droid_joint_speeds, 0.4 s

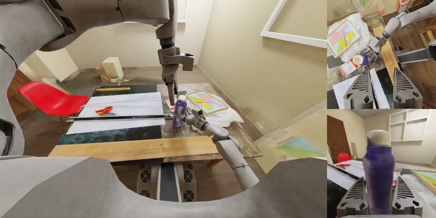R joints -91 -13 -1 -110 5 -11 27, 412 -100 165, 82 51 -26, 53 -85 0, 119. L joints -33 28 87 -108 -28 66 -78, 290 -31 388, -5 -17 -98, -97 26 0, 90. Base. Head 0 45. Camera -113 26 708, 70 0 -71, 1 -100 0

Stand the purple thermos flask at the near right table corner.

[0.01, 0.00, -0.01, 0.00, -0.01, 0.00, -0.01, 0.01, 0.00, 0.00, 0.00, 0.00, 0.00, 0.00, 0.00, 0.25, 0.000, 0.000, 0.000, 0.00, 0.00]
